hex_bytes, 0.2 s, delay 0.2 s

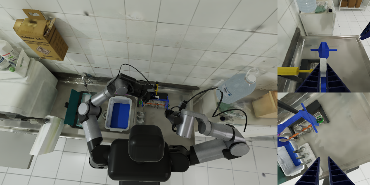R 214 904 188, 0 93 36, 82 20 -53, 19. L 130 891 316, 85 52 -10, -11 0 -99, 12. Camera 1326, 1 93 37, 100 -1 0

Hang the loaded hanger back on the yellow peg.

800800800800800800D258017F67FD800800800FFF
